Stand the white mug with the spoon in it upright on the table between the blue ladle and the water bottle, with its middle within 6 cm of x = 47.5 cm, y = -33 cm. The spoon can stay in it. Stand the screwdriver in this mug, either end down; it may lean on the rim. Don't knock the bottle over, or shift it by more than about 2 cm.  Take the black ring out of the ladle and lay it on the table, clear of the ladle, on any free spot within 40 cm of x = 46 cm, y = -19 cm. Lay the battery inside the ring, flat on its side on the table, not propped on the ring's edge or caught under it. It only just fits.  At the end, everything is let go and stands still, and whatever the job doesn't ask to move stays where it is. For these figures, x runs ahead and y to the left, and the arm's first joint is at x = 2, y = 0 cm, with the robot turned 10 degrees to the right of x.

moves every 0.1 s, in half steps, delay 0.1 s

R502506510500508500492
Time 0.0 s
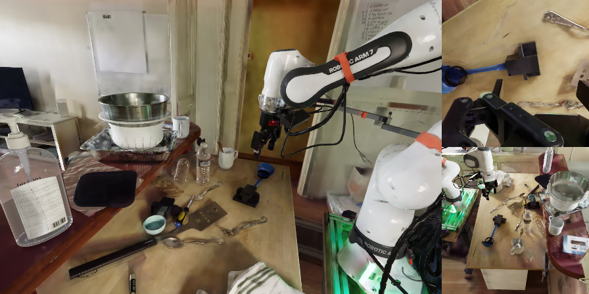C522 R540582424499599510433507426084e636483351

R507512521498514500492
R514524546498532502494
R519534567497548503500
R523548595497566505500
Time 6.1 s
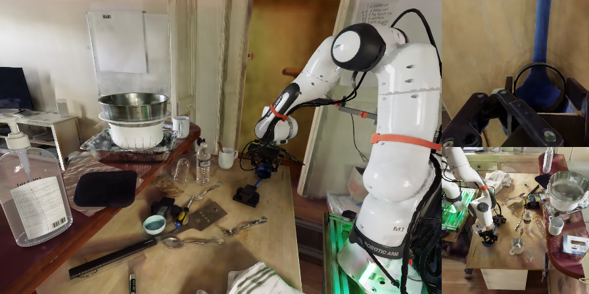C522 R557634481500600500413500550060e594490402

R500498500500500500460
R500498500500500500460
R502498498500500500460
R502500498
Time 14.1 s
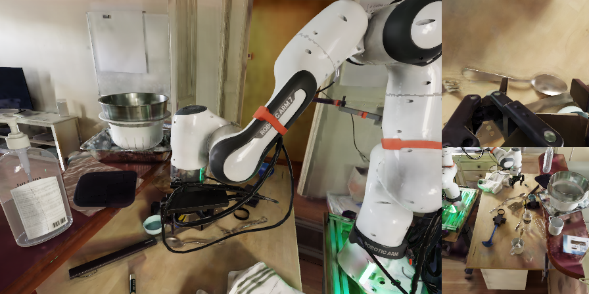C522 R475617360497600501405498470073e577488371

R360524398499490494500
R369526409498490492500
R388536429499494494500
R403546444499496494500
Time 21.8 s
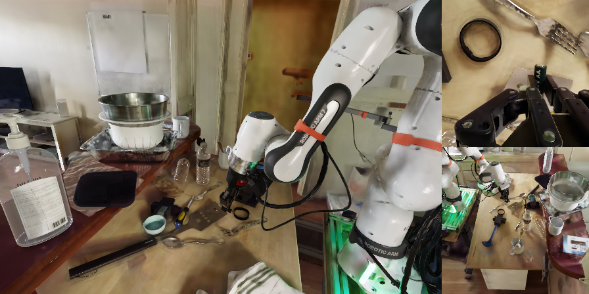C522 R513622404478597510452499412013e602480371

R577524559509472514490
R549542534507482511490
R521544512506488507490
R505544505507492505490
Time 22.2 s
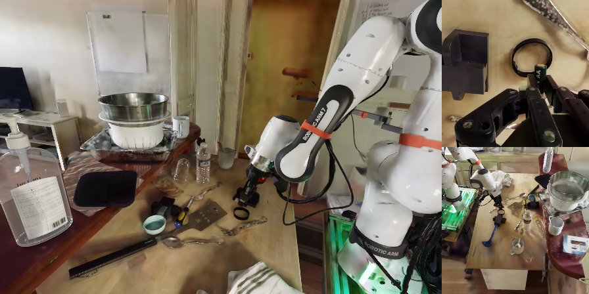C522 R524625411473596509461498408013e606480374

R495530507507494503490
R494516512507494503490
R491504514507496505490
R487496515507498505490
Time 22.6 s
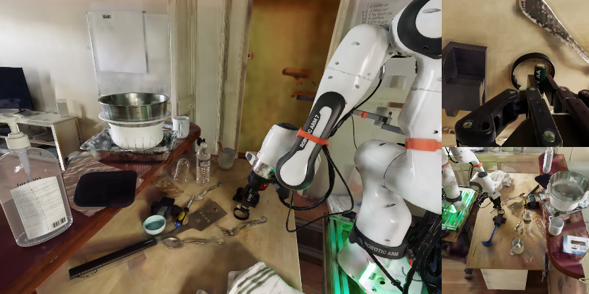C522 R526631410474596509463498407013e602481377

R487494513507498505490
R486494511507498505490
R490496510505498503490
R494498510
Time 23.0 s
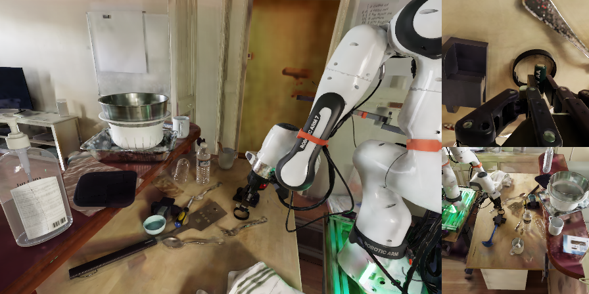C522 R524630411472595510464499407013e601481378

R497498507
R499498504
hold
hold
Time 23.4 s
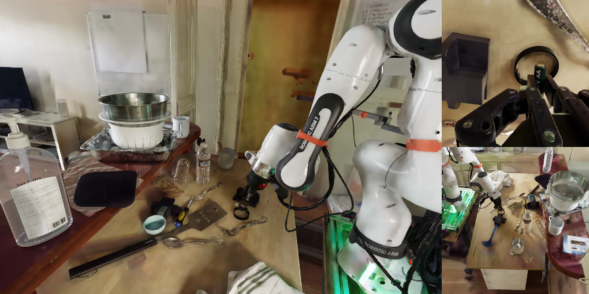C522 R524630412472595511464500407013e601481378

hold
hold
hold
R496510501
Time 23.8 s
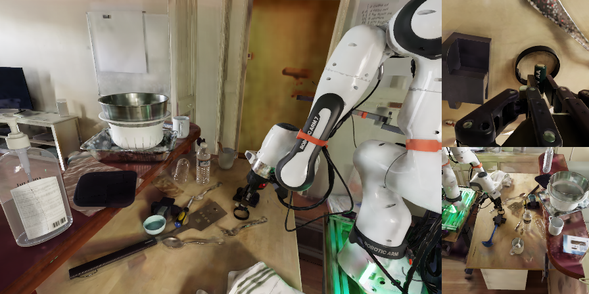C522 R524630412472595511464500407013e600481378

R492516500503502497490
R492518500504502499490
R492516502500500502490
R495520503
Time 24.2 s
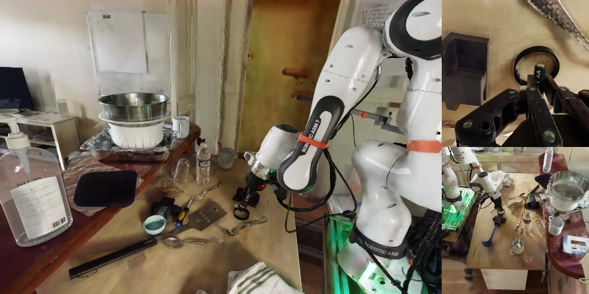C522 R523631411472595512464501407013e598481378

R500522508e461514529
R503520512e468514532
R504520509e474512528
R503514505
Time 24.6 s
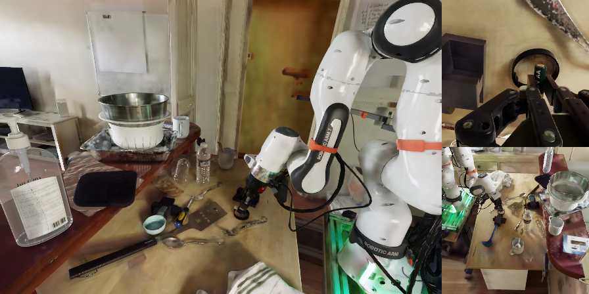C522 R524633412471595512464501407013e594483379

R502510502497500497490
R503504495497500495490
R505502497496500493490
R509504502501502487490
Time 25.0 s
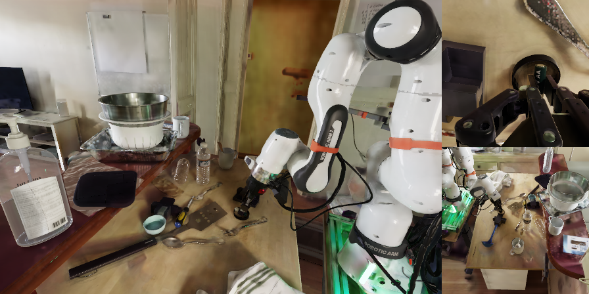C522 R524635411472595510464499407013e593483381

R510500506497500486490
R508500506498502482490
R510498506494500483490
R515500503491496477490
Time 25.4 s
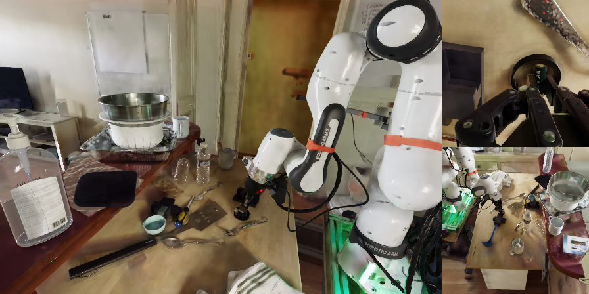C522 R523636411477597511462501408013e594483381

R520502500487494470490
R521504495484494467490
R521506495484496467490
R520510496486496472490
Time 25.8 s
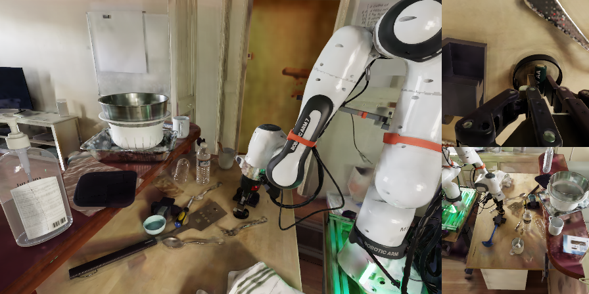C522 R523635412487599507462501407013e594482378

R519516494488498476490e493506524
R519520494489498480490e492508526
R517522494490498484490
R517524494491500488490
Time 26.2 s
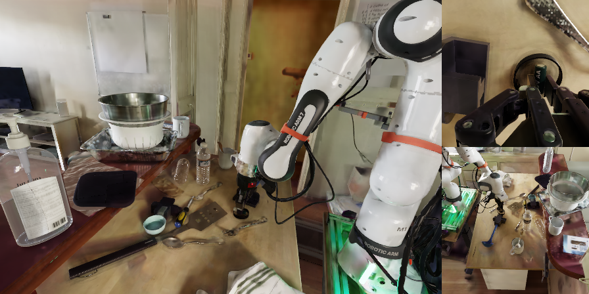C522 R523635412496600503464501407013e594482379

R517524492493500489490
R518524490494500491490
R518524490494500491490
R518524490492500492490
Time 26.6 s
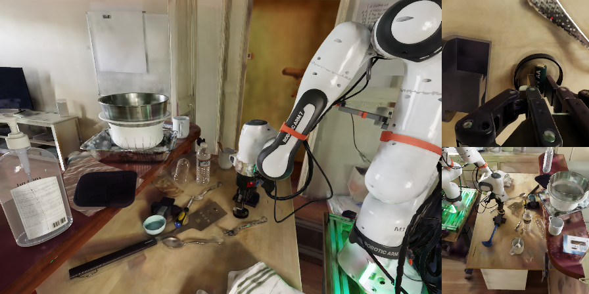C522 R523635413496600503464502407013e594483379

R518524488492500492490
R518524488492500492490
R518524488492500492490
R518524488494500491490
R518524488494500491490
R518524488492500492490
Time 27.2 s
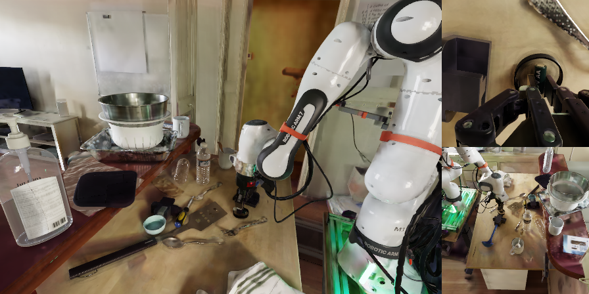C522 R523635413496600503464502407013e594483380

R518524488492502492490
R518524488492502492490
R505494497506500525490
R489464505522502552490
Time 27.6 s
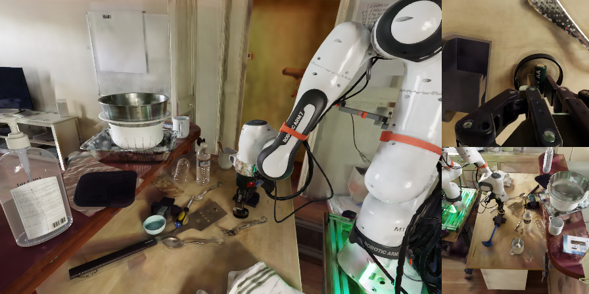C522 R523635413495600503464501407013e594483379

R499464504518500553490
R519480502515498531490e490498457
R524496497507494515490e478504476
R516504496504494509490e470508494
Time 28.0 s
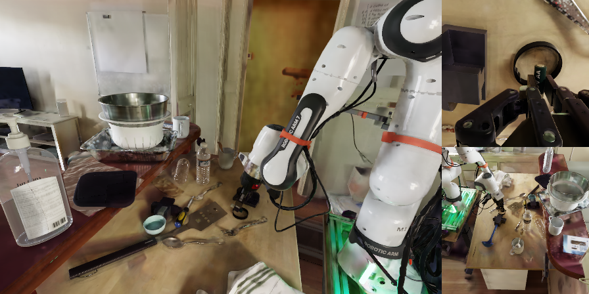C522 R520633413475596511461500408013e593482377

R510514498501492506490e464514514
R503516495501492506490e463514525
R499518496501494504490e464516533
R500516500
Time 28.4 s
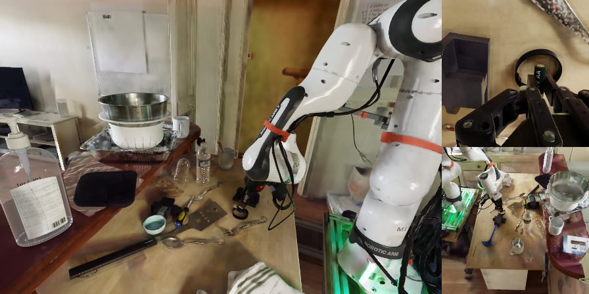C522 R523633413472595512462501408013e591483375

R502512500498496500490
R505510497499496496490
R507506494499496494490
R508504492495498487490
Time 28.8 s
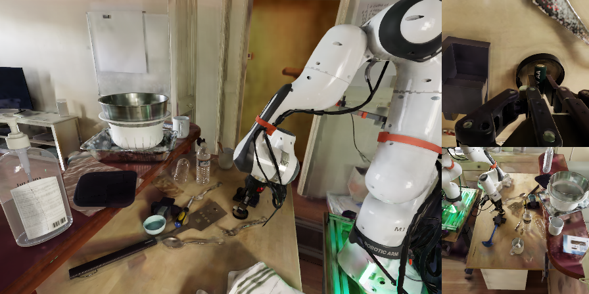C522 R523635414472595511463500407013e589484379

R516506488491500479490
R522506479488500472490
R529504475486502464490e540486487
R537504473485502458490e534488488
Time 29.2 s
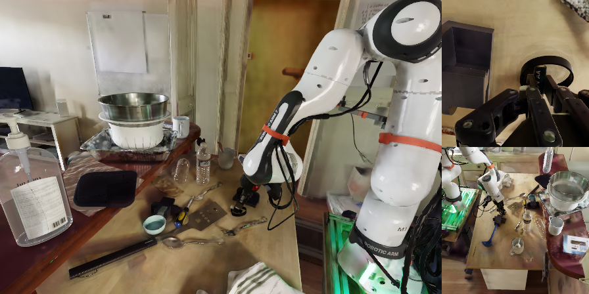C522 R520636415475596509465499406013e589484380

R544506476486504454490
R544506484488504458490
R539510489492504463490
R521508493494504475490
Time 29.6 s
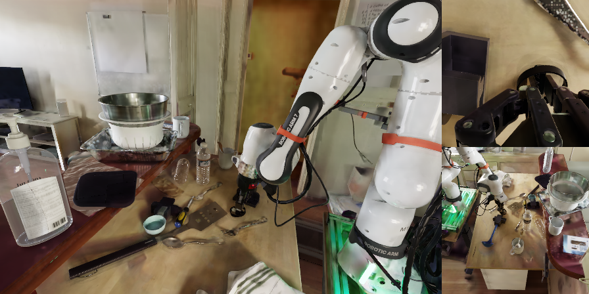C522 R523637413493600502465500406013e592483380

R511508493494502483490
R505506493495502489490
R505506493496500493490
R505506493499500494490
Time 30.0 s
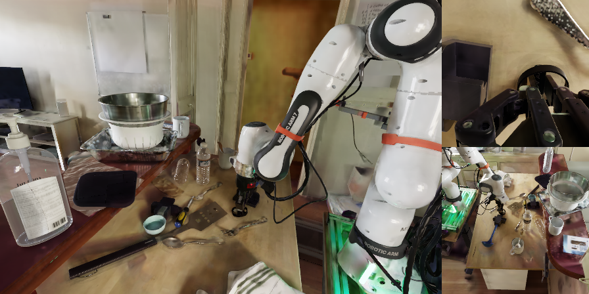C522 R524637413498600501464500407013e592483380

R506506492
R506506492
R506506492
R505506493
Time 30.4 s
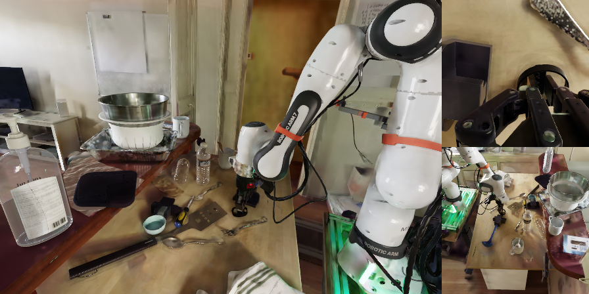C522 R524637413499600501464500407013e591483380

R505506495
R505504495
R505504497
R505504497
